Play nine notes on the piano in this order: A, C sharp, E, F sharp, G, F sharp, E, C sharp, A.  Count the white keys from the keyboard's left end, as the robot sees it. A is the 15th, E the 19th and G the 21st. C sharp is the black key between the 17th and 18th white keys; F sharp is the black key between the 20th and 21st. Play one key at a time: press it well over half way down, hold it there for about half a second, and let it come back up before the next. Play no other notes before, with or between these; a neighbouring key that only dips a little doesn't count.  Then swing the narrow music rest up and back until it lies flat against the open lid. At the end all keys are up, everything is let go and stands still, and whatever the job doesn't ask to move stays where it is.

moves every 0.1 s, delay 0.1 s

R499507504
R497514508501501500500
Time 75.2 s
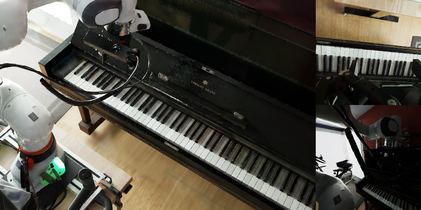C554 R467715443486599495411489543088e380640376

R495526515
R493535521502502500500
R490548529503504501500
R488557534504505501500
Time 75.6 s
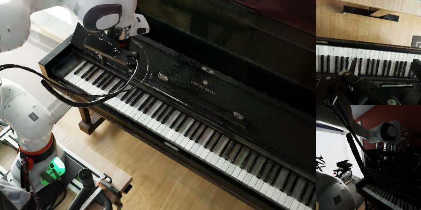C554 R466723446485599496411489544088e381639377

R487565536504505501500
R486569537504505501500
R486571537504505501500
R487572536504506501500
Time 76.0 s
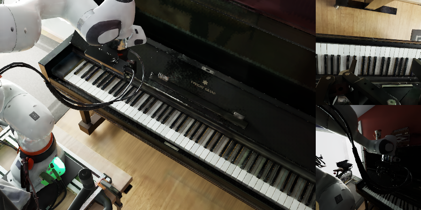C554 R462743456485599501413486547088e386637382

R488572534504506501500
R489573533504506501500
R490575531504505501500
R491576529503505502500
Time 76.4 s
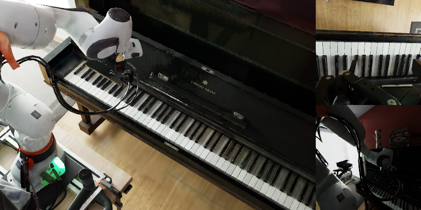C554 R458764466484599506415483550088e396634393

R494578525503504502500
R497579522503504501500
R501574516502503500500
R504568511
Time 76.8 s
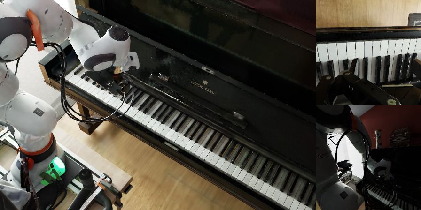C554 R453785473482598511419479554088e406635411

R507556507
R509545508
R509532508
R508521508
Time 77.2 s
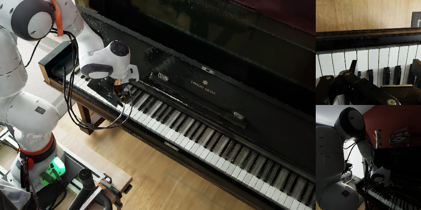C554 R453800473482598510419479555088e413640428

R507512507
R507505507
R506501506
R506500506
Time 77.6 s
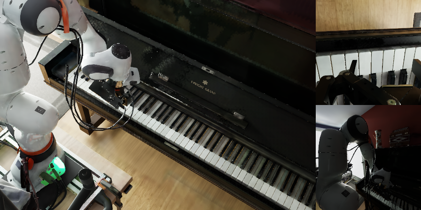C554 R454803474482598509419480555088e415642433

R505500505
R505500504
R504500503
R503501502
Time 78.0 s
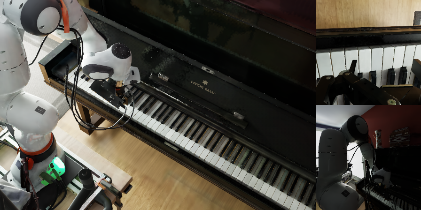C554 R455803475483598511419480554088e415642433

R502501501
hold
hold
hold
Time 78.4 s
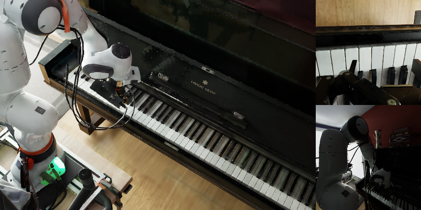C554 R455803475483598511418480554088e415642433

hold
hold
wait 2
R500509503
R500518505
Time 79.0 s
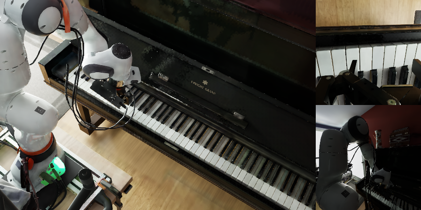C554 R455803475483598511418480554088e416643435

R501524504
R502528502
R503524501
R503519500
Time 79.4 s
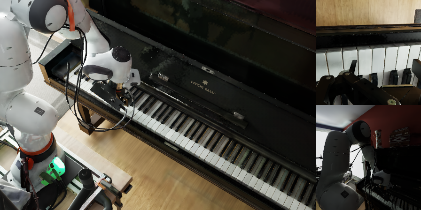C554 R454809476483598511419479554088e418646439

R503513501
R503509501
R503506501
R503504501
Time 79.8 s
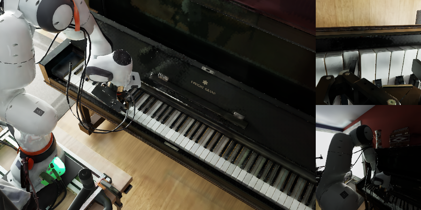C554 R455812476483598511419480554088e420648442

R502504501
R502504501
R502494500
R502484500
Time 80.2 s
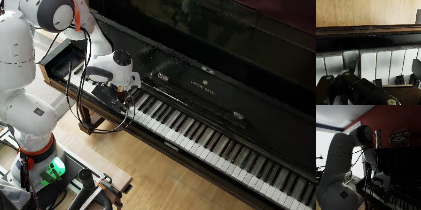C554 R455812476483598511419479554088e420648442

R507474500
R511464499
R519465500
R524470500
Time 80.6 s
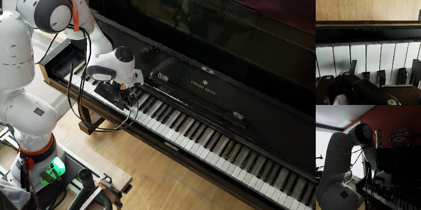C554 R461806477485598511417481553088e420646439

R530482501501502503500
R535492502500501503500
R531500502
R527507500
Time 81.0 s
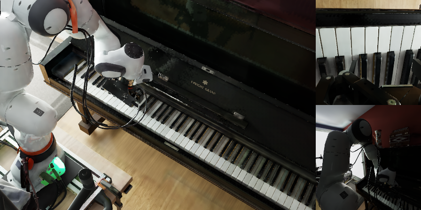C554 R470803478484598513418480554088e421645437

R516516499
R507521498498499502500
R502520498
R499517500
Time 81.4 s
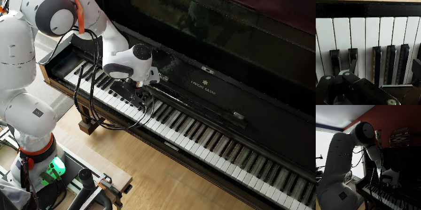C554 R474807477484598512419480554088e424648440

R500512502
R501508502
R501505502
R501504501
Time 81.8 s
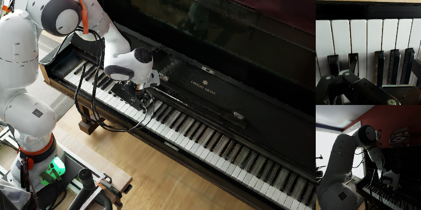C554 R474810477483598512419479554088e426650442

R501504501
R501504501
R501494501
R501484501
R500480495
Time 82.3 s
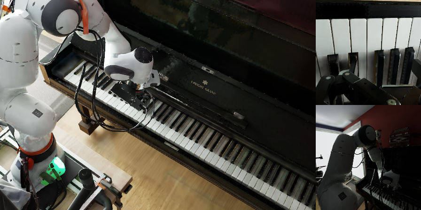C554 R474809478483598512419479554088e426650442

R499476489
R496476477
R492479466
R490485461
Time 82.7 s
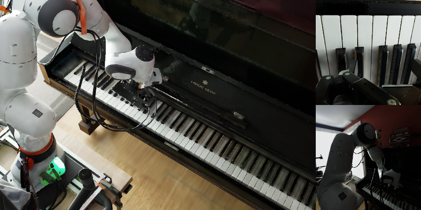C554 R477806475485598512418481554088e425648439

R491490460
R492500467
R494509475
R494514485
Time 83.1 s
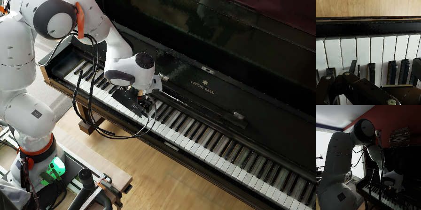C554 R476806465483598511419480555088e426647436

R495519492
R496518496
R498516498
R500511500
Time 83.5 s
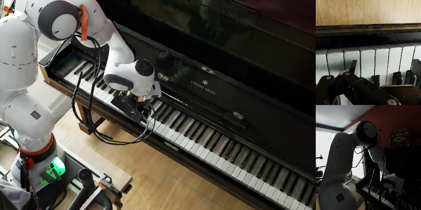C554 R475811463482598512419479554088e428649438

R501508501
R502506501
R502504501
R502504500
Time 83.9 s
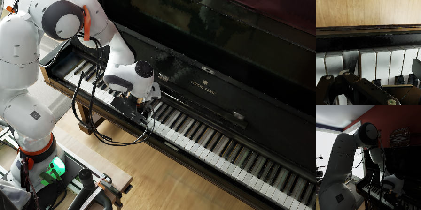C554 R475812463482598512419479555088e429650439

R502505500
R502495500
R502485500
R505475501
R508465501
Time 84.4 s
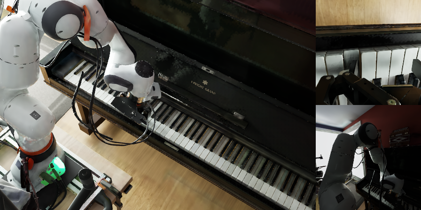C554 R476811463483598511418480554088e428649438

R513466505
R517470509
R521481511
R525491512
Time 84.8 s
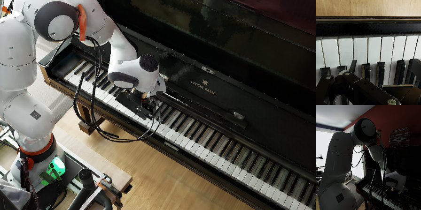C554 R482804465484598513418480553088e427647435

R517497508
R510501503498501502500
R503503499497501503500
R499502497497501503500
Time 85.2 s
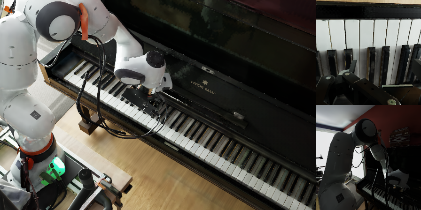C554 R487803468485598513418480553088e428648436

R499500497497501503500
R499498497498501502500
R499498498
R499498499
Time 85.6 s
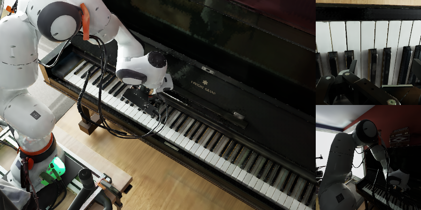C554 R487804467483598512418479554088e428648436

R498499500
R498499501
R498499501
R499499501
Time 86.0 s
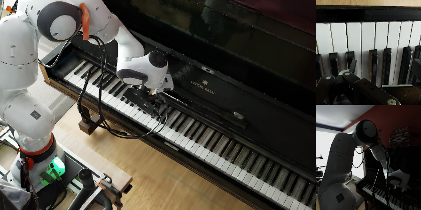C554 R487803467483598512419479554088e428648436

hold
hold
R504502501
R507505503
R507512503
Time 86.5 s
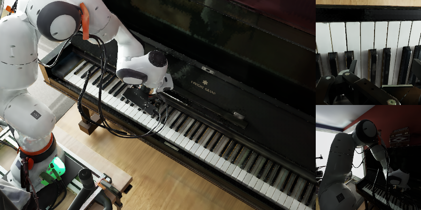C554 R487803467483598511418479554088e429649437

R506519502
R504521501
R504521502
R504517503
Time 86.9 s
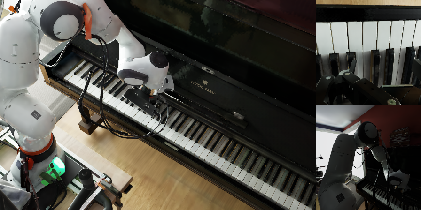C554 R487807467482598510419479555088e430650439

R505514504
R506511503
R506509503
R506508502
